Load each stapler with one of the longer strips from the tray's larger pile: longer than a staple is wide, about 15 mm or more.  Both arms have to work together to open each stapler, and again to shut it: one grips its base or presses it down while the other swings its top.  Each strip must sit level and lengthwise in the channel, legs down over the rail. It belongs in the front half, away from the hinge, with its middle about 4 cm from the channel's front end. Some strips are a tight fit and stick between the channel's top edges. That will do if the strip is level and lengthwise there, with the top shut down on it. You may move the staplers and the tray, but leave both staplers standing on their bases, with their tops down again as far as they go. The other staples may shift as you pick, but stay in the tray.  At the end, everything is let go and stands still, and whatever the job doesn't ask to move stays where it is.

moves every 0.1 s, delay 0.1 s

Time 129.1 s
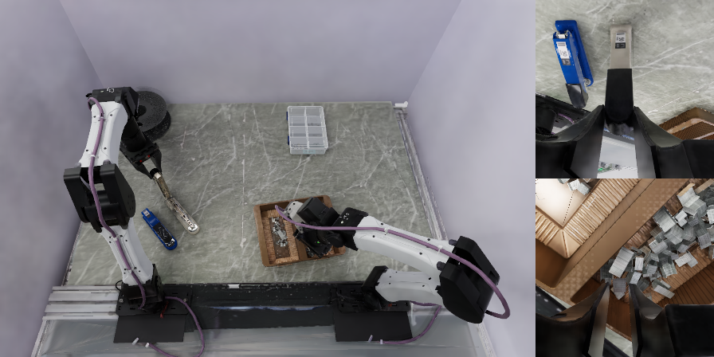C559 R534732331473594522558497582019 L423702377502600493572503569027

R499506501 L495504503501499503490
R499503502 L496504503501499503490
R500502501 L496504503501499503490
R501502500 L496504503501499503490
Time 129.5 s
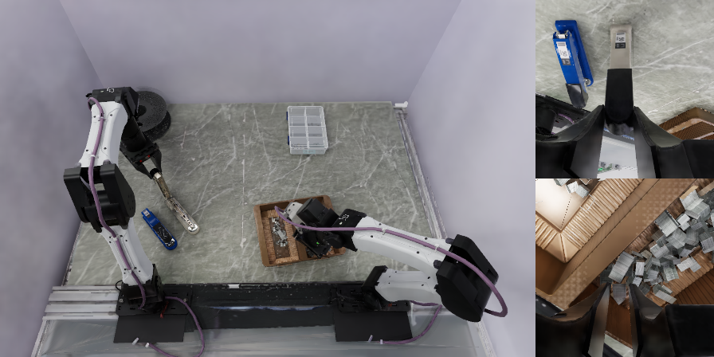C559 R534734331473594523558497582019 L423702377502600493572503569027

R501502500 L495504503501499503490
L495504503501499503490
L495504503501499503490
L495504504501499503490
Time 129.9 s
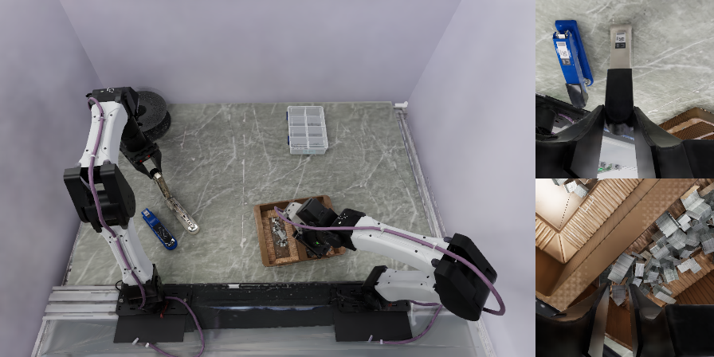C559 R534735331473594522558497582019 L423702377502600493572503569027

L495504504501499503490
L496504503501499503490
L496504504501499503490
L496504503501499503490
L495504503501499503490
R500499500499500500481 L495504504501499503490
R500499500499500500481 L495504504501499503490
R500499500500500500488 L495504503501499503490
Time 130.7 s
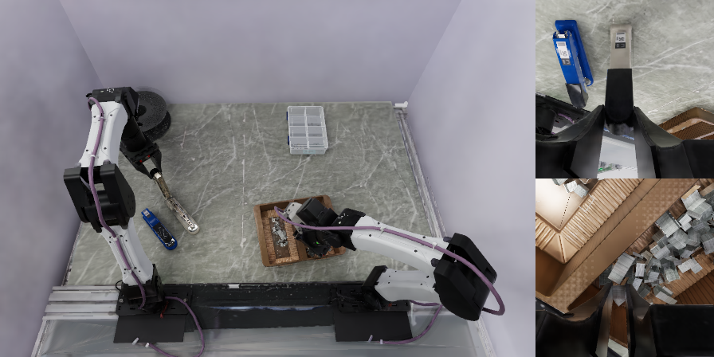C559 R534735331473594522558497582012 L423702377502600493572503569027

R500499500500500499489 L495504504501499503490
R500499500500500499488 L495504504501499503490
L496504504501499503490
L496504504501499503490
L495504504501499503490
L495504504501499503490
L495504504501499503490
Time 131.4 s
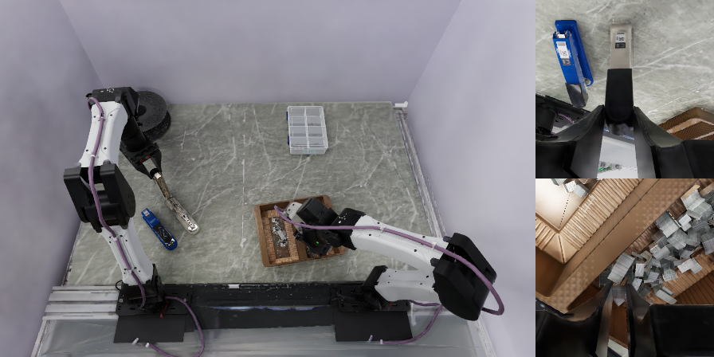C559 R534735331473594521558498582012 L423702377502600493572503569027

L496504504501499503490
L495504504501499503490
L495504504501499503490
L495504503501499503490
L495504504501499503490
L495504504501499503490
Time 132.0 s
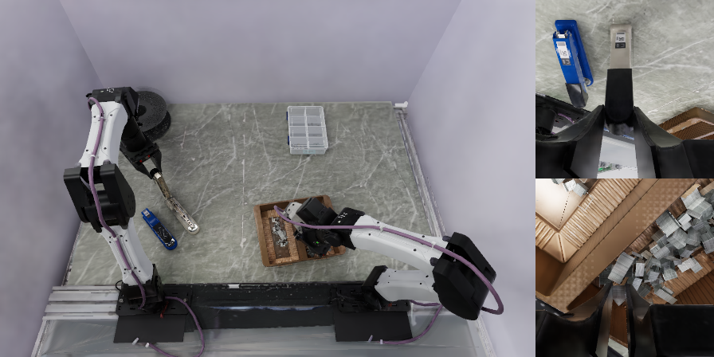C559 R534735331474594521558498582012 L423702377502600493572503569027

L495504504501499503490
L496504504501499503490
L496504504501499503490
R499498501 L495504504501499503490
R499497501 L495504504501499503490
R499493501 L495504504501499503490
R499490501 L495504504501499503490
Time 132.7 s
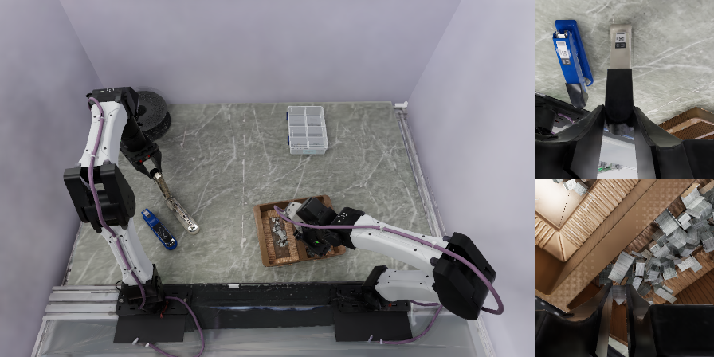C559 R534734331474594521558498582012 L423702377502600493572503569027

R499468501 L495504504501499503490
R498449501 L495504504501499503490
R482444501499505500490 L496504504501499503490
R470453499497510498490 L496504504501499503490
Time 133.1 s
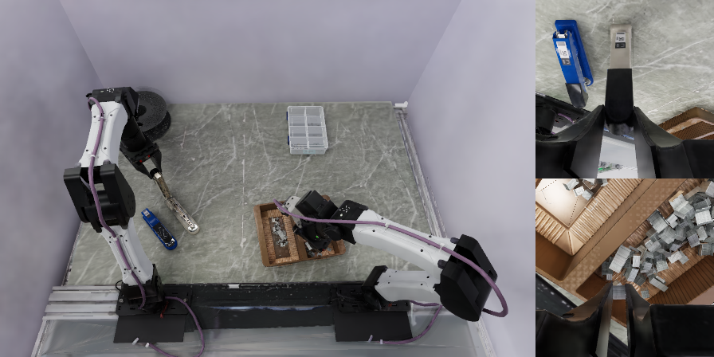C559 R532724333473594522558498582012 L423702377502600493572503569027

R464480495493514495490 L495504504501499503490
R465499495491517493490 L495504504501499503490
R466506498492519494490 L495504504501499503490
R477504500495516496490 L495504504501499503490
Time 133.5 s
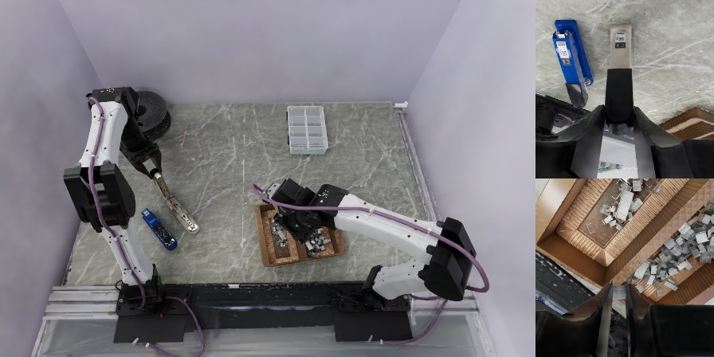C559 R519715333477595520564500577012 L423702377502600493572503569027

R473501502497515498490 L495504504501499503490
R470500502497516498490 L495504504501499503490
R461500503496517497490 L496504504501499503490
R471502501497513498490 L495504504501499503490
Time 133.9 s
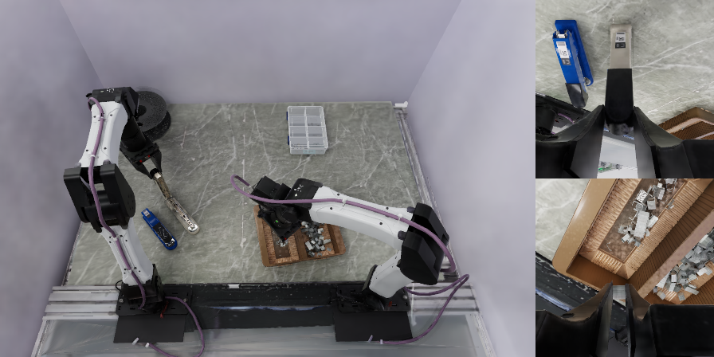C559 R511716334481596519572501569012 L423702377502600493572503569027

R473504501497514497490 L495504504501499503490
R473502500496515496490 L495504504501499503490
R462500502496516496490 L496504504501499503490
R472503500497513497490 L496504504501499503490
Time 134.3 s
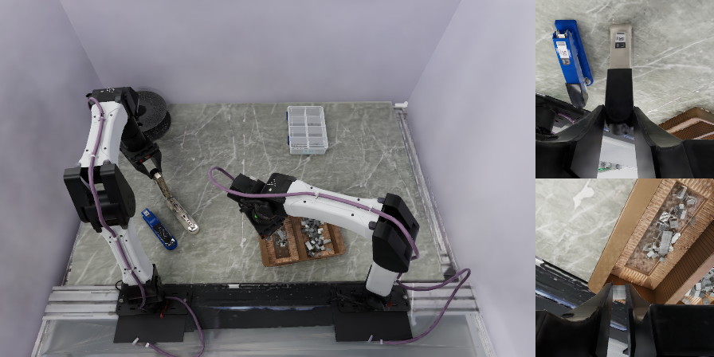C559 R497715336484597517581503559012 L423702377502600493572503569027

R477505496496513495490 L495504504501499503490
R477504494496514495490 L495504504501499503490
R465502495496516495490 L495504504501499503490
R464514495496514495490 L495504504501499503490
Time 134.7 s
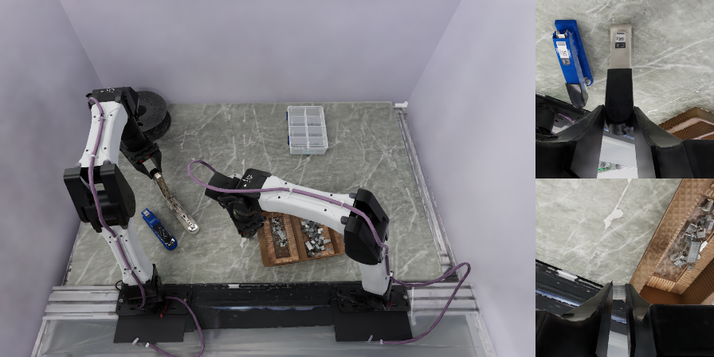C559 R488716337487598515586503551012 L423702377502600493572503569027

R471525495496512494490 L495504504501499503490
R484526496497509494490 L495504504501499503490
R486530500498507496490 L496504504501499503490
R486531503499505497490 L495504504501499503490
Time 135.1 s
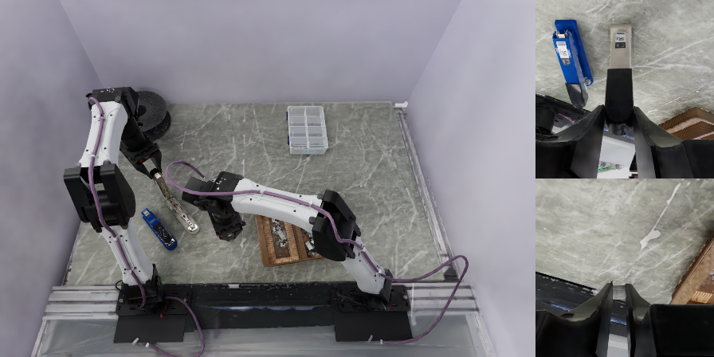C559 R474722336491599513591503541012 L423702377502600493572503569027

R486526504500503499490 L495504504501499503490
R486527505 L495504504501499503490
R486524505 L496504504501499503490
R485520506 L496504504501499503490
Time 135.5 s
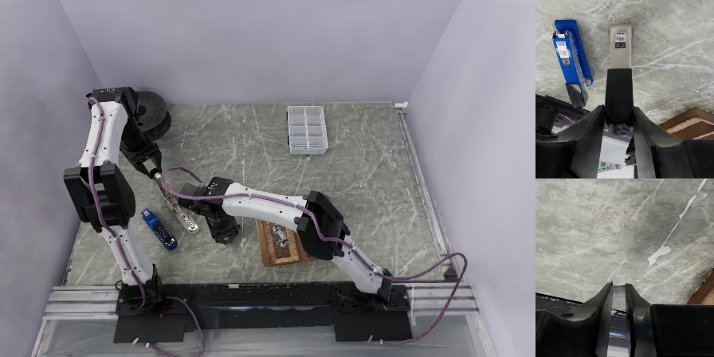C559 R471730337495599512592500539012 L423702377502600493572503569027

R485518505 L495504504501499503490
R488516504 L495504504501499503490
R492514503 L495504504501499503490
R495513502 L495504504501499503490
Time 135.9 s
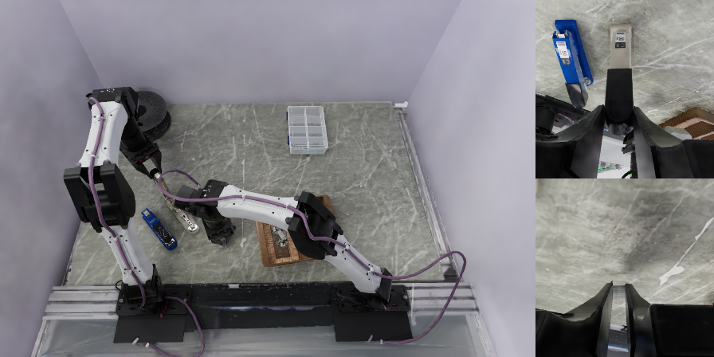C559 R468735339494599512592501539012 L423702377502600493572503569027

R497513501 L495504504501499503490
R499512500 L495504504501499503490
R501515499 L496504504501499503490
R503518498 L495504504501499503490
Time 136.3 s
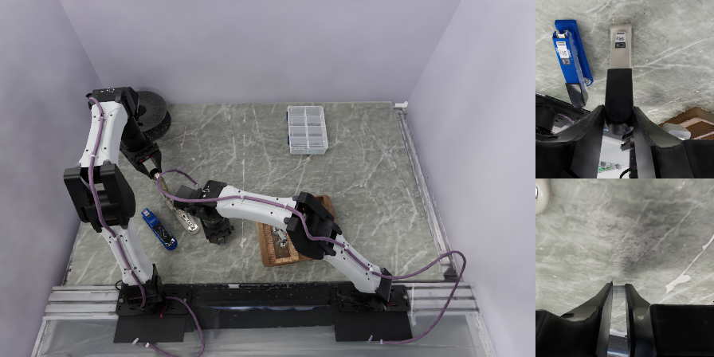C559 R466736339491599513592503539012 L423702377502600493572503569027

R505518498500501497490 L495504504501499503490
R506516498500501497490 L495504504501499504490
R506514497500501497490 L496504504501499504490
R506513497500501497490 L495504504501499503490
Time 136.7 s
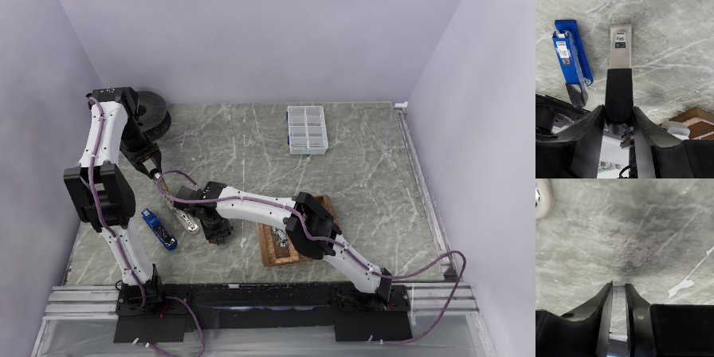C559 R466737340491599513592503539012 L423702377502600493572503569027

R506512497500501497490 L495504504501499503490
R506512498500501497490 L495504504501499503490
R506510498500501497490 L495504504501499504490
R503506500 L495504504501499504490
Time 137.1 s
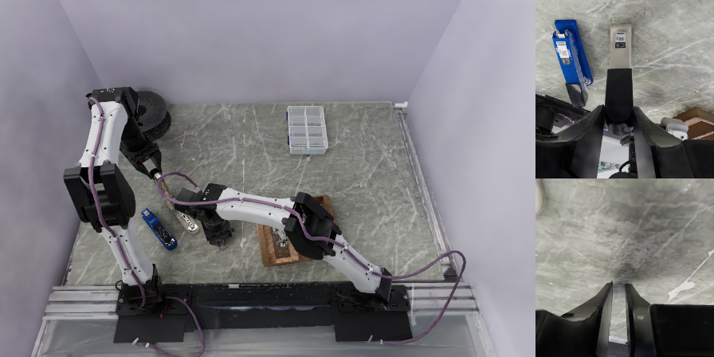C559 R466739339492599513592502539012 L423702377502600493572503569027

R501503501 L495504504501499504490
L495504504501499503490
L495504504501499503490
L495504504501499503490
L495504504501499504490
L495504504501499504490
R500500500500500500522 L495504504501499503490
R500499500500500500522 L495504504501499503490
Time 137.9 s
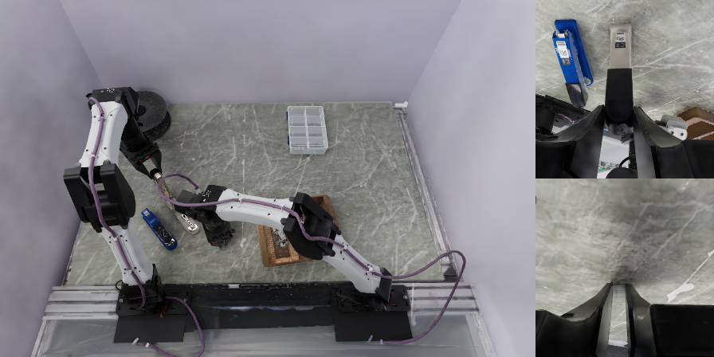C559 R467740339494599513592501538013 L423702377503600493572503569027

R500495500500500500520 L495504504501499503490
R499491500 L495504504501499504490
R499479500 L495504504501499504490
R499470500 L495504504501499504490
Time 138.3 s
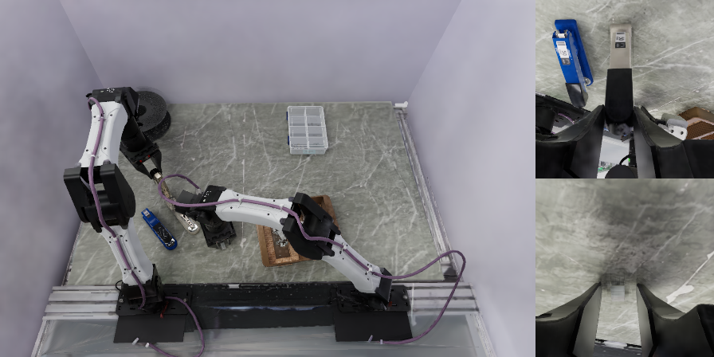C559 R467741339494599513592500538033 L423702377503600493572503569027

R498468501507500504500 L495503504501499503490
R500472500514500506500 L495504504501499503490
R501476499520500508500 L495504504501499503490
R496469501524500513500 L495504504501499504490
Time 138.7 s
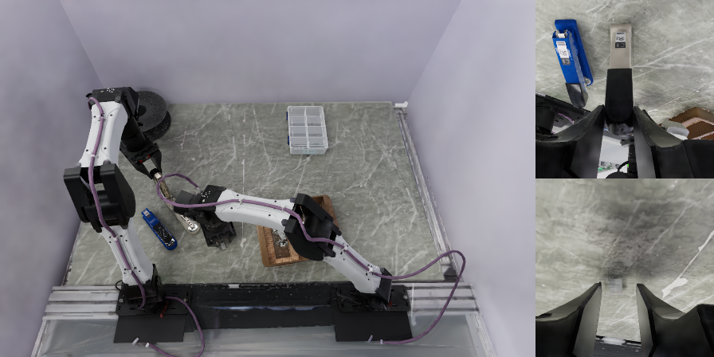C559 R469739339496598519592496538033 L423702377503600493572503569027

R488463507527500518500 L495504504501499504490
R486464512528501519500 L495504504501499504490
R486468512528502519500 L495504504501499503490
R487472511528502519500 L495504504501499503490
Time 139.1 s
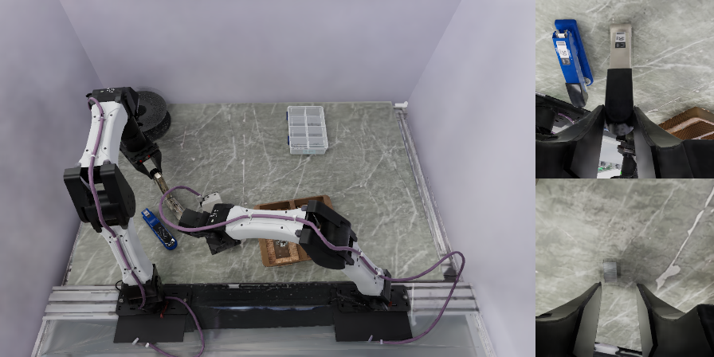C559 R470735337489591539591494540033 L423702377503600493572503569027

R488475509529502519500 L495504504501499503490
R488474508529501519500 L495504504501499504490
R487473508529502520500 L495504504501499504490
R486472508529502521500 L495504504501499504490
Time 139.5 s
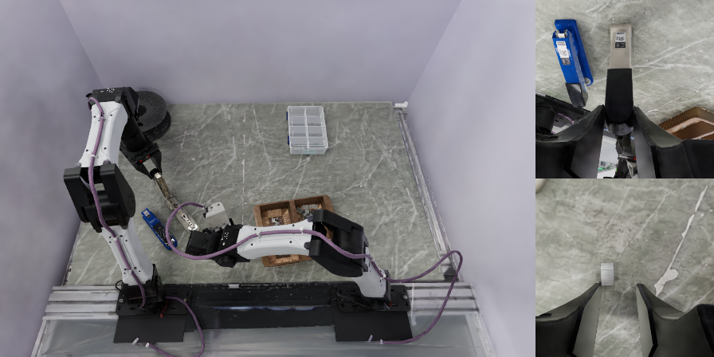C559 R471736336482580557591492540033 L423702377503600493572503569027

R487478509522502518500 L495504504501499503490
R487482509515502515500 L495503504501499503490
R486482510509502512500 L495504504501499503490
R489486510507501509500 L495504504501499504490
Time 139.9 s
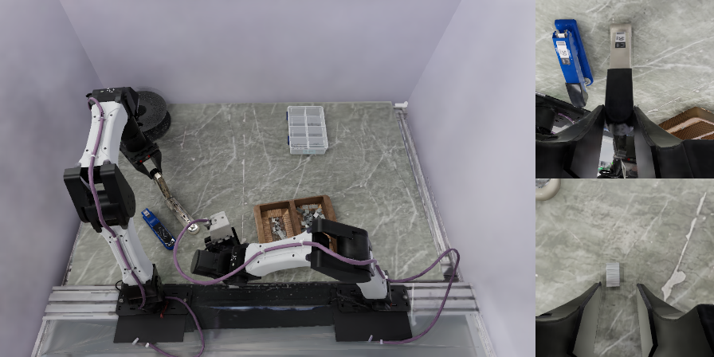C559 R469736335473564572592494539033 L423702377503600493572503569027

R493491507505501506500 L495504504501499504490
R497496506504500504500 L495504504501499504490
R498498505503500502500 L495504504501499503490
R499501504503500502500 L495503504501499503490
